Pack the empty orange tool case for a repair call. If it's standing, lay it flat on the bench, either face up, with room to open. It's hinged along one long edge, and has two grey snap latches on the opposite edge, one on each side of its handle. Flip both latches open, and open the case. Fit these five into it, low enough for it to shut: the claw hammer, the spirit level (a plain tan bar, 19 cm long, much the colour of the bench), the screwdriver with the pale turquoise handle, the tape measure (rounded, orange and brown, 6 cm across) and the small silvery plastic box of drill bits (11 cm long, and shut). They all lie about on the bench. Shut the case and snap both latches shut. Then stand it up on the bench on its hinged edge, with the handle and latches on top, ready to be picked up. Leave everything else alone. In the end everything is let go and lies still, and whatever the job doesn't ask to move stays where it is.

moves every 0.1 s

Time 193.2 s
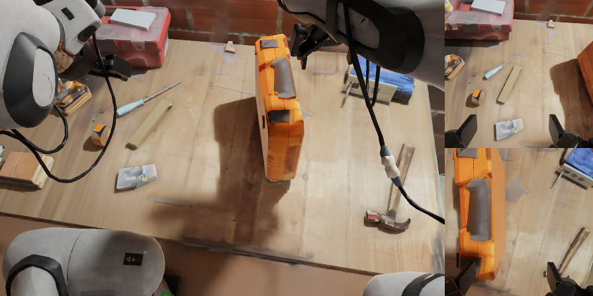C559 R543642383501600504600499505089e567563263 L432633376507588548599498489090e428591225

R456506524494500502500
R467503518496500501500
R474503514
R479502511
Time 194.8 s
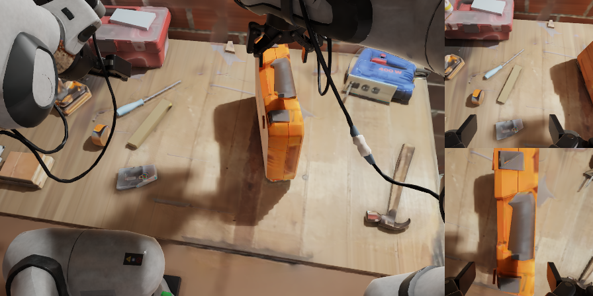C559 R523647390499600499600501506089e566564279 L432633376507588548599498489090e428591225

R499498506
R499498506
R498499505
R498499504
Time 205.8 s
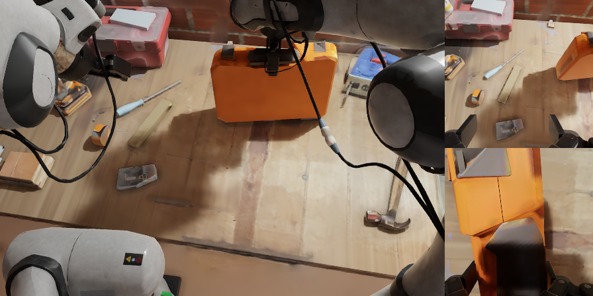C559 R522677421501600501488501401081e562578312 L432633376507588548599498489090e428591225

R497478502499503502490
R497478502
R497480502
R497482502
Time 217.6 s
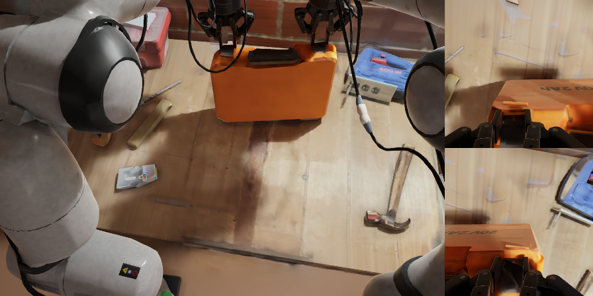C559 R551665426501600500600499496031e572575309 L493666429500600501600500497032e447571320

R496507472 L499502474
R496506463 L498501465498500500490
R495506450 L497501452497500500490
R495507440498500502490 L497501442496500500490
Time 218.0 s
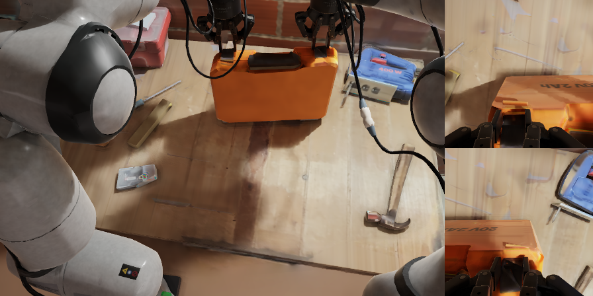C559 R551664421501600500600499497031e572573304 L492664424500600502600500497032e446569315

R495508442497500502490 L497503444496500500490
R495511439497500502490 L497506441496500500490
R494513439498501502490 L496508441496500500490
R494515443 L496510446497500500490
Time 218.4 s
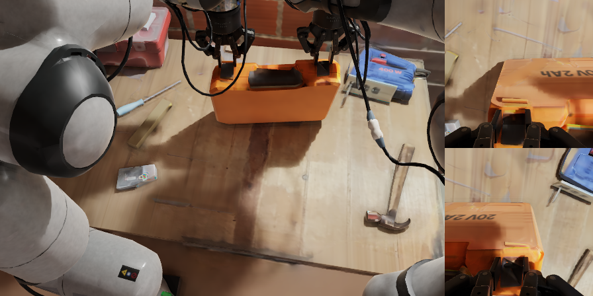C559 R550664408502600498600498497031e571568294 L492664411500600500600500496033e444565305

R494518443 L496513446
R494520444 L496515446
R494521448500501503490 L496516451
R494524448 L496519451498500500490
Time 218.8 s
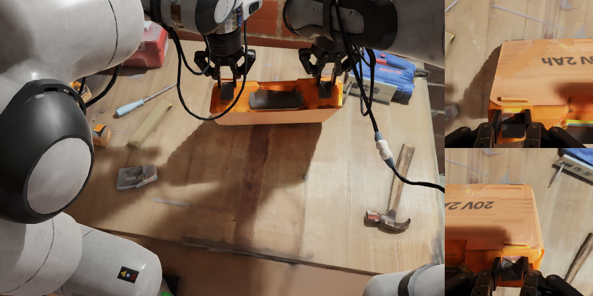C559 R550666392502600496600498497031e570564281 L492667395500600498600500496033e441563293

R494526449 L496521452
R494526453500501502490 L496520457
R494529454 L496523459
R493530456 L495524461
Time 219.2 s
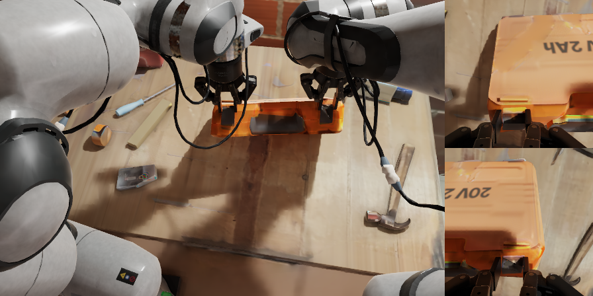C559 R550672380501600494600499497031e569563272 L492672382500600495600500496033e439563285

R493529461 L495522467501500500490
R493531462502501502490 L495524469
R500500500500500500490 L500500500500500500490
R500500500 L500500500500500500490
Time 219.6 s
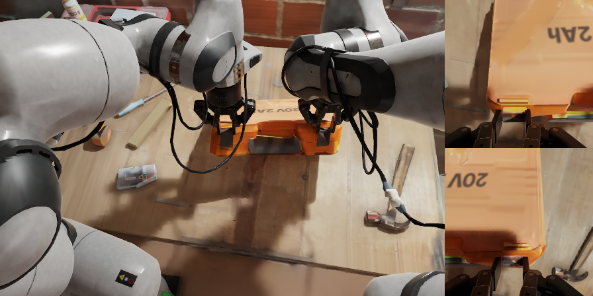C559 R548680370501600492600499498031e568563267 L490680371498600492600501496032e438563282

R501492509 L501488512
R501491509 L501488513
R501497502503501501490 L502492507502500499490
R500502496504502501490 L502495502
R499507489505502502490 L502499496504500498490
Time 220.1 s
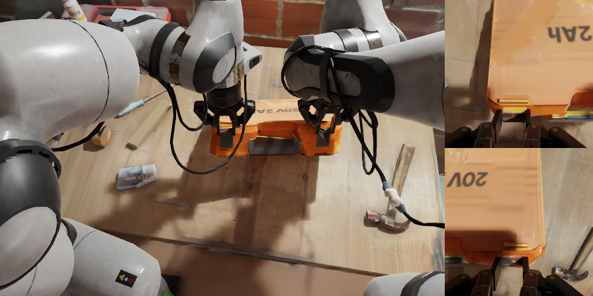C559 R548681369501600491600499498031e568563267 L490681371498600492600501497032e437563281

R499511484506503502490 L502502492505500498490
R499519476505503502490 L502510484504501498490
R499525471504503502490 L502515479504501498490
R500525472504502501490 L503515478503501498490
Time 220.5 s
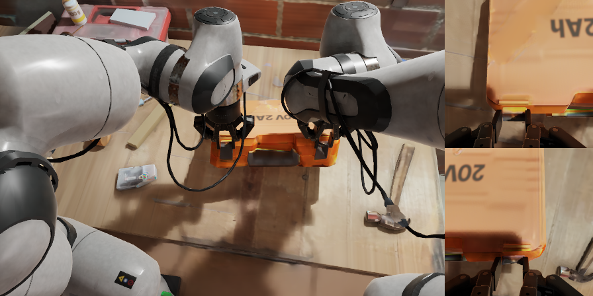C559 R548687364500600492600499498031e568563265 L490687366499600492600501497032e437563280

R500528472504502501490 L503518478503501498490
R500529473503502501490 L503520479503501498490
R500527476503502501490 L503518481503501499490
R500525478503502501490 L503517484
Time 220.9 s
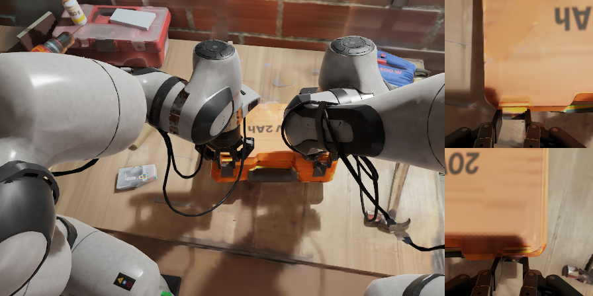C559 R547699355500600493600500498031e567563264 L489698357500600493600500497032e437563279

R500525480502503501490 L503516486501501499490
R501524483501503501490 L504515490
R501524485500503501490 L504515492
R502523488500503501490 L505514496
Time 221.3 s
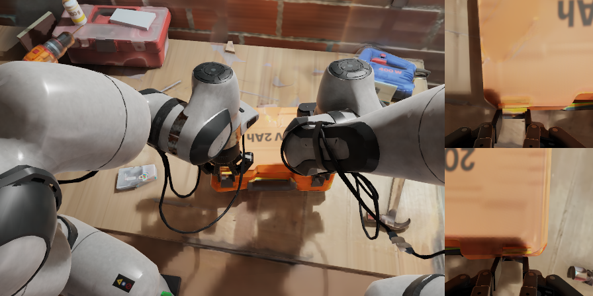C559 R547705351500600494600500499031e567563265 L489705352500600494600499497032e438563280

R502523490500504501490 L506513497
R503522491500504501490 L506512499
R503521492499504501490 L506511500
R503518493499504501490 L506508501
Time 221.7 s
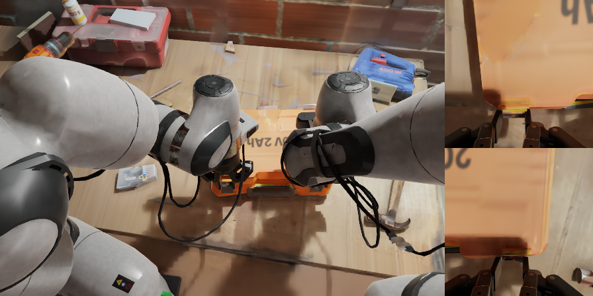C559 R547711349500600494600500499031e567563269 L488710350500600494600500497032e440563283

R503516495500504501490 L506506502
R503513496500504500490 L507502504
R504510497500504500490 L507499505
R500500500500500500490 L500500500
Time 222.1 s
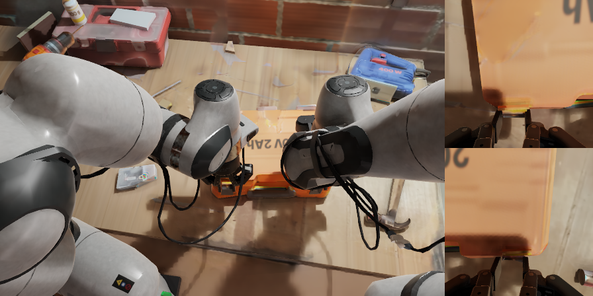C559 R546712348500600493600500499031e567563271 L488712349500600493600500497032e441563285

L500500500500500500490
R500499500 L500499500
R500498499 L500498500
R500497499 L500497500
R501496498 L500497500
R501496498 L500497500
R501495498 L500497500
R501494497 L500497500
R501494497 L500497500
R501494497500500500523 L500497500500500500522
R501494497500500500523 L500497500500500500522
R501494497500500500523 L500497500500500500522
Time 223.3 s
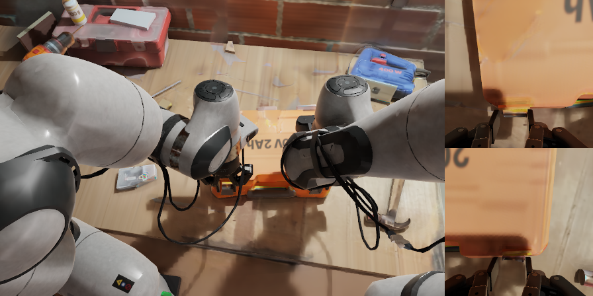C559 R546712348500600493600500500044e567563271 L488713348500600493600500497045e441563285

R501494498500500500516 L501496501500500500516
R501494498 L505494505
R501493499 L506492507
R501494499 L506493507
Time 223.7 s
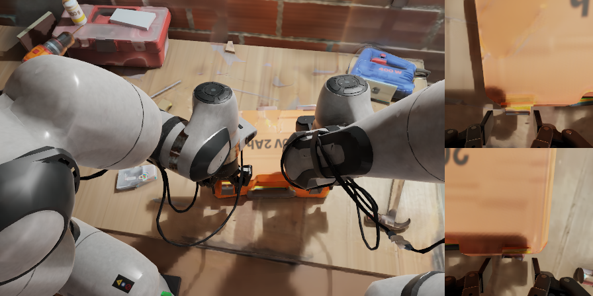C559 R547712348500600493600500500053e567563270 L487713348500600493600500497054e440563285

R501495500 L505494506
R500497499 L503496504
L501498502
R500501498
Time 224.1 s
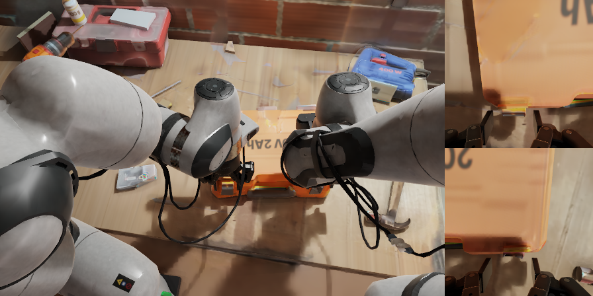C559 R546710348500600494600500500053e567563268 L489711349500600494600500497054e440563284

R501502498
R501492498 L499491499
R501482497 L500481498
R501475501495500500460 L500474501496500500460
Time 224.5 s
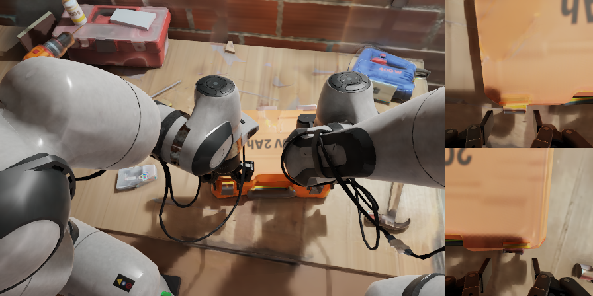C559 R547709347500600492600500499053e567563266 L488709349499600492600500497054e440563283

R501471506491500500460 L500470505492500500460
R500473514485500500460 L499473510485500499460
R499479520480500501463 L499478516479500499463
R501488523479500500479 L500486518478500499478
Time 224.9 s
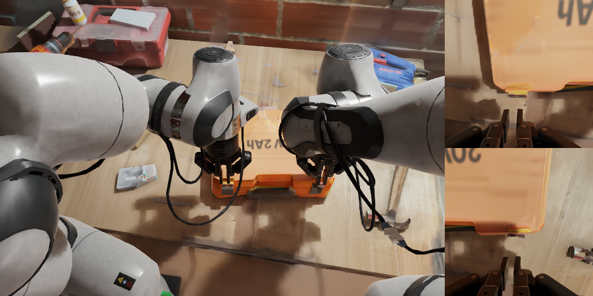C559 R546700346499598481600501499012e568563264 L488700349499598481600501498013e438563280

R504498525480500500488 L502496519480500499487
R506507525482500499500 L504505517482500499500
R507511524484500499500 L505510515484500500500
R508511520488499498500 L504512512488500500500
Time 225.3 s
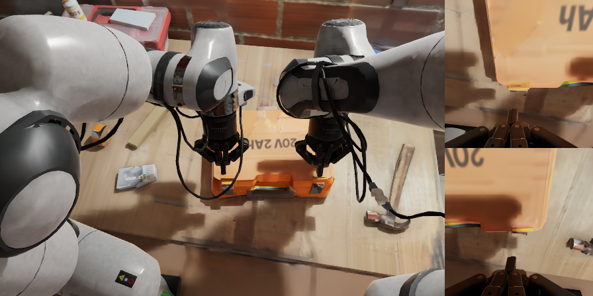C559 R545696349497593464600502499000e568564277 L488695353500593464600500500000e440563289

R508509520489499498500 L503510512488500500500
R508506518489499497500 L502507512488501499500
R509505517490499497500 L501507511489501499500
R509507516493500497500 L501509511492501499500
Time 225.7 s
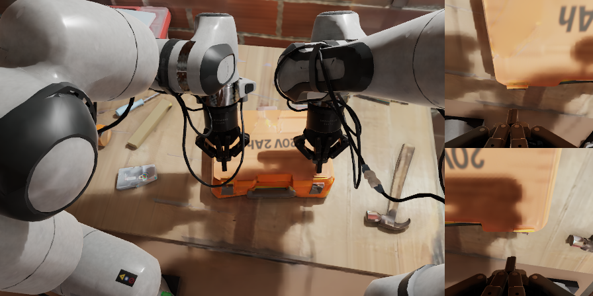C559 R544695351498590456600503500000e569565284 L488694354500590457600500500000e442564296

R509509515495500497500 L501512509495500499500
R510510513497500497500 L500513507496500500500
R510510511498500497500 L500513505497501500500
R511509511498500497500 L499512505
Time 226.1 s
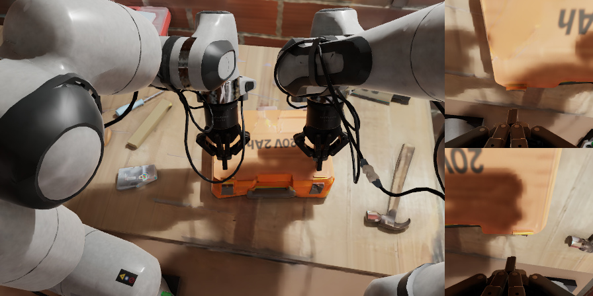C559 R545696353498589454600502500000e569566288 L488694355500589454600500500000e443564299

R508509509498501497500 L499511505
R504508506498501498500 L500509504
R500506503 L500506503
R498503500 L501503501
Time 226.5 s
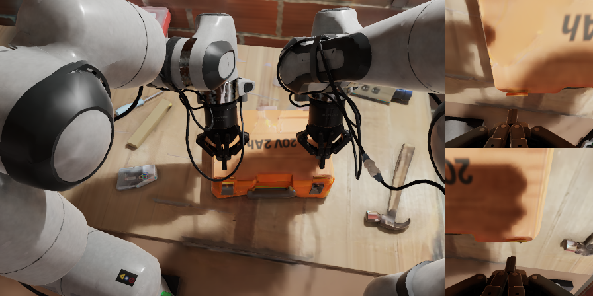C559 R547698355499588452600501499000e570567292 L488697356500588452600500500000e444565303

R498499499
R499497498
R501496498 L500498500
R502497498 L499498500
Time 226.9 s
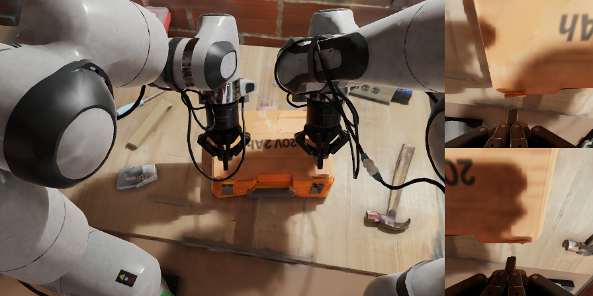C559 R546698355500588452600500500000e570568293 L489697356500588452600500499000e445565303

R502497498 L498498500
R502497498 L498498500
R502497498 L497498500
R501497498 L497498499
R501498498 L498498499
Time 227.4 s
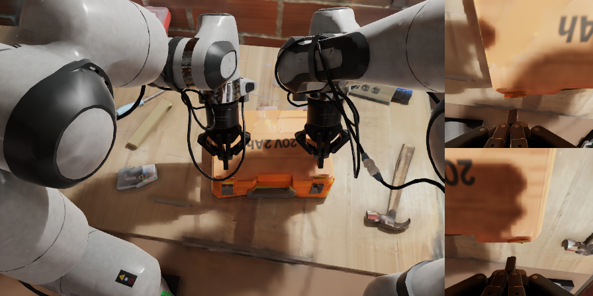C559 R547698355500588452600500499000e570567292 L489697356500588452600500499000e445565303

R501499497 L498498499
R501501497 L498499498
R501502497 L497499498
R500502499 L497500497
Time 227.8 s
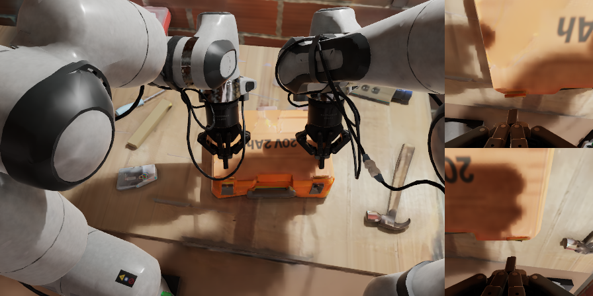C559 R547697354500588452600500499000e570567291 L489696357500588453600500499000e444565303

L498501497
L498501498
R499501502
R499501502
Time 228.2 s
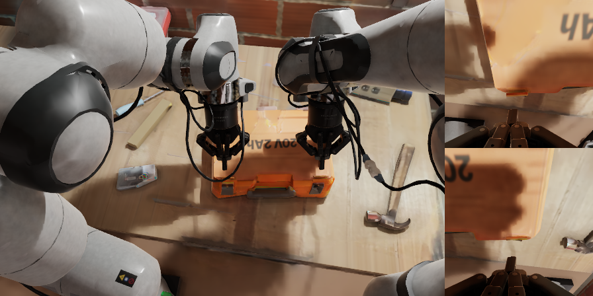C559 R547697354500588452600500499000e570567291 L488697356500588453600500499000e444565302

R499501502
hold
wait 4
R499511502 L500511500
R498521503 L500521500
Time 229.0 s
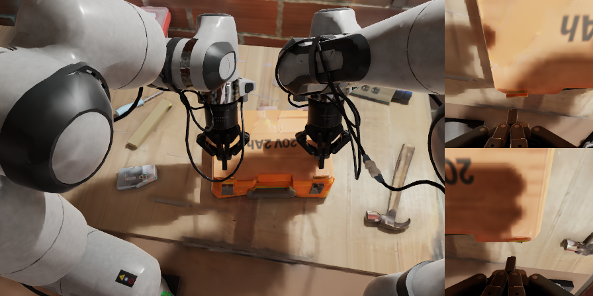C559 R547698355500588453600500499000e570567292 L488697356500589453600500499000e444565302

R498527502497501501500 L500526498496499500500
R497531500493501501500 L501528496491500500500
R497531499489500501500 L503528495487500500500
R497529499487500501500 L504528497485500499500
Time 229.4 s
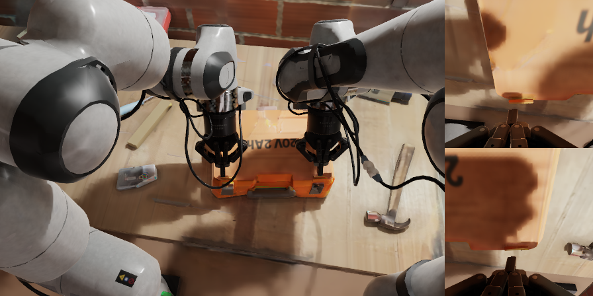C559 R547705353499586450600501499000e570569296 L486703353498587450600502500000e446566306

R497525501488500500500 L506525499486500498500
R498521502488500500500 L508521500487500497500
R498517501490500500500 L509517500489500497500
R498514501492500500500 L509514499490500496500
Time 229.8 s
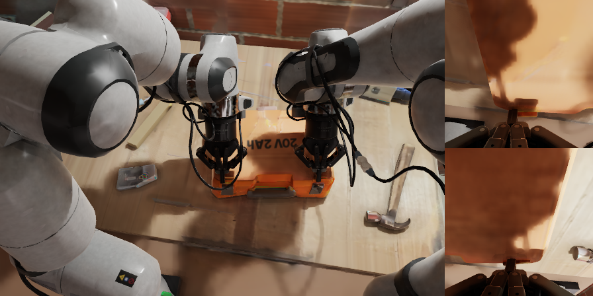C559 R546710352498582443600501498000e571573305 L486709352497583444600504500000e448568313

R499511498493499499500 L509511496491500496500
R499509496494499499500 L509509493492500495500
R499507494496499499500 L508509490493500495500
R499507492496499499500 L508509487494501495500
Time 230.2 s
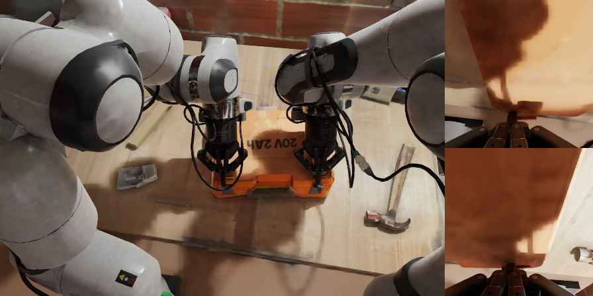C559 R546712351498580441600501498000e571574307 L486710351497581442600504501000e449569315

R499507488497499499500 L508509485494501495500
R498508484497499499500 L508510482495500495500
R498509480 L507510478496500496500
R498509478499499499500 L507511476498501496500
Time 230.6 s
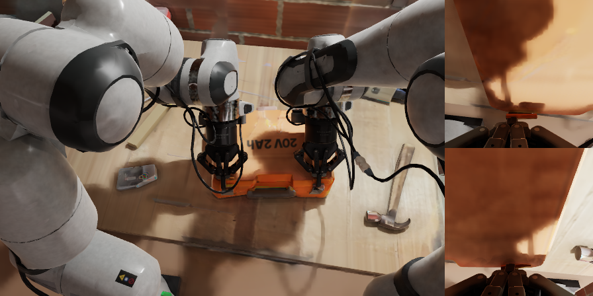C559 R546712349498580440600501498000e571574307 L486710349497581441600504501000e449569315

R498509477501500499500 L507511475501501496500
R498510476503500499500 L508511476504500495500
R498512476508500499500 L507513476509500495500
R497512477512501500500 L507513477513500495500
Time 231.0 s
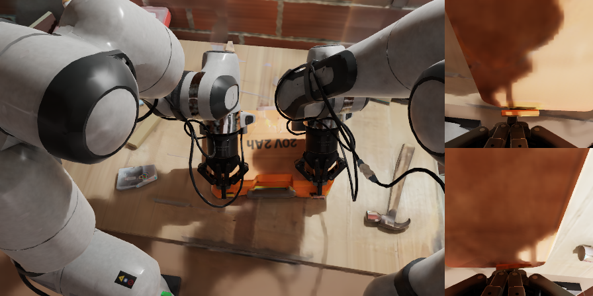C559 R547716344499582443600500500000e570572303 L486713343497583444600503499000e448568310

R496508479513501500500 L507509483512499496500
R496502480512501500500 L507504488509499496500
R496497486508501500500 L506493492505498497500
R495494490504501501500 L506486494502498498500
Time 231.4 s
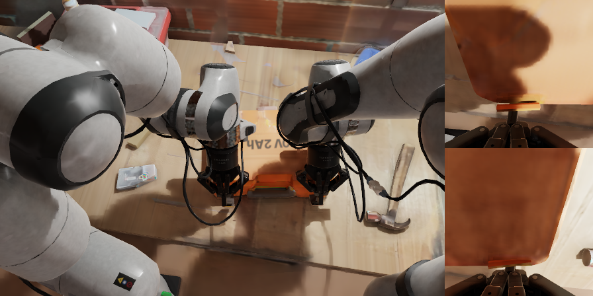C559 R548718340500588452600499500000e569568295 L486715340498588453600502498000e447565303

R494472493 L506470495501499497500
R494450494 L505456495501500496500
R496451497504496504540 L503461497504506493540
R498458503508490507540 L501471501508511490540
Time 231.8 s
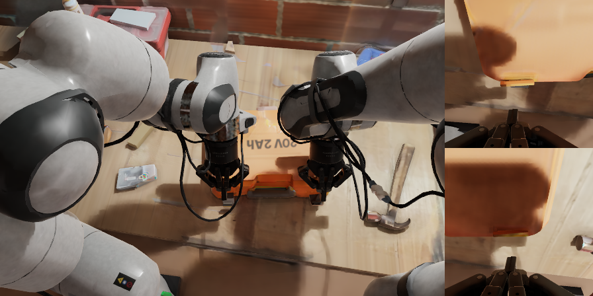C559 R548709340500589454600501502007e569566287 L487706341499590456600499496007e443564295

R500474506511485509540 L498485503511517487540
R502489504512482511540 L495495504511520487540
R503499506512481512540 L495501507512521486540
R503504508513481512540 L495503509512521486540
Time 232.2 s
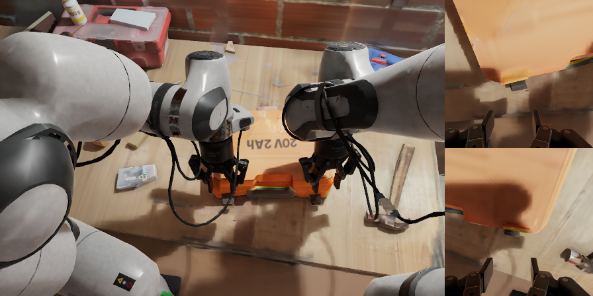C559 R549705343500593464598508519051e568564277 L486704343502594466598491481052e439563287

R504504509513481512538 L495503510513521486537
R504503510513481512526 L495502510513521486525
R504501510513480512513 L496501510513521486512
R504500511514480512500 L497500510512521485500
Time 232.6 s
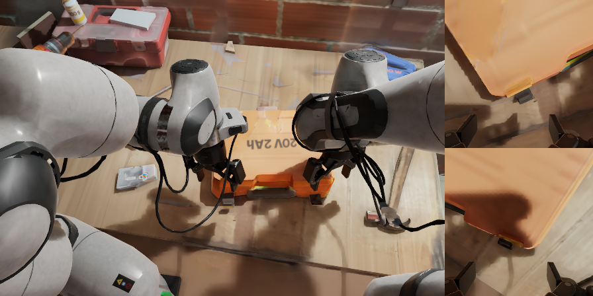C559 R552708348494597478589515543089e569563273 L483706348508598480589484456089e436563282

R502500511514480512500 L498501509512521485500
R501501510514480512500 L499502508512520485500
R500507507511484510500 L500508506509516488500
R499512506508488508500 L501513504507512490500
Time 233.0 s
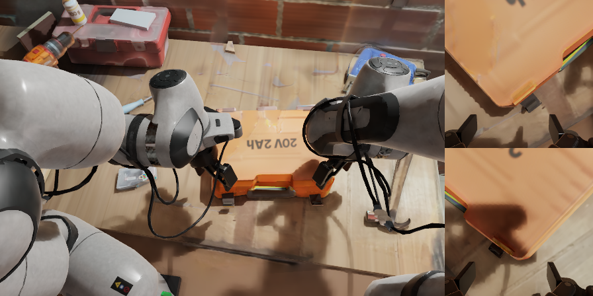C559 R554709351487599489577517561089e570563271 L482708351517598490577481439089e433563281

R496519503505493505500 L504520502503508493500
R493526502502497503500 L505526501501505496500
R491532501 L505532501499503498500
R490535501 L505535502
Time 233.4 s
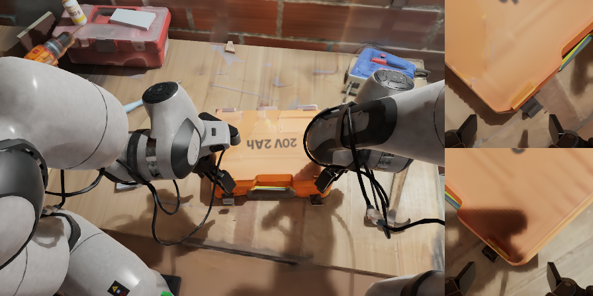C559 R555714351486599493574515565089e570563274 L482713351521597493573479435089e434563284

R491531502498500502500 L503532503
R492523503498500502500 L502524504
R492514503 L503515506
R492507504 L505509507
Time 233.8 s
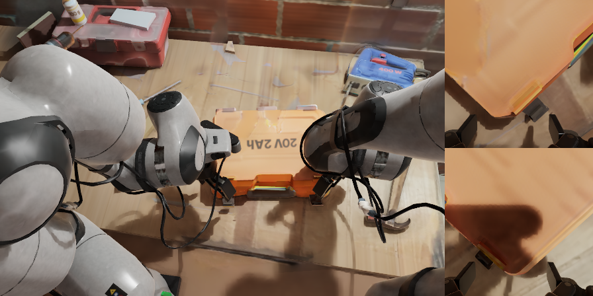C559 R555720350486599493574516565089e570564281 L482718350520598492573480435089e438563291

R492504506 L506506508
R488502505 L508504506
R485501504 L511504505
R483501503 L514504503
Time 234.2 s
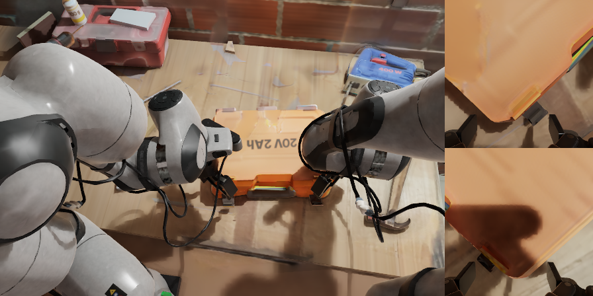C559 R553720351485599493574516565089e570564281 L483718351521598492573480435089e438563291

R482501501 L515504501
R485501501 L513504500
R485501501 L512505500
R485502502 L513505500
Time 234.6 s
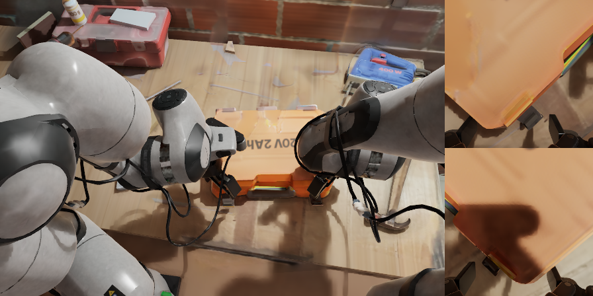C559 R551720351485599493573516566089e570564281 L485718351521597492572479434089e439563292

R483502502 L514505500
R480502502 L517505500
R480502502 L517505500
R480502502 L517505500
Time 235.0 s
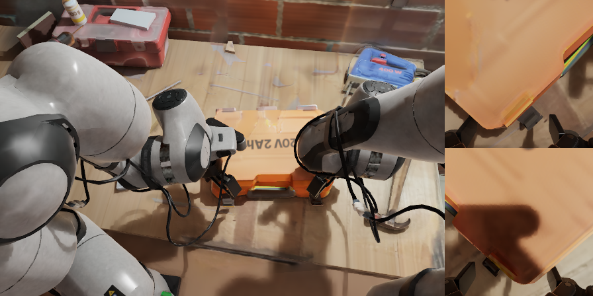C559 R551720351485599493574516565089e569564281 L486718351521597492573479434090e439563292

R480502502 L517505500
R480502502 L517505500
R480502502 L517505500
R480502502 L517505500
R480502502 L517505500
R480502502 L517505500
R480502502 L517505500
R480494502 L517498501
R480486503499500503500 L517490501499500499500
R480478504499500504500 L517482502
R480469505499500505500 L517473504
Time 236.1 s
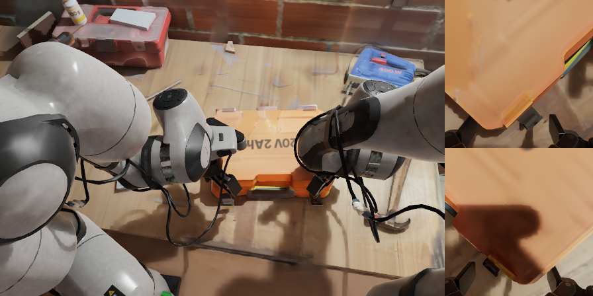C559 R551720351485599493575516565089e569564281 L486718351521598492573479435090e439563292

R480460507500500506500 L517464505500501497500
R480454509501499506500 L517457507500501496500
R480450512502499506500 L517453510501502495500
R480449513502498507500 L517452512502502495500
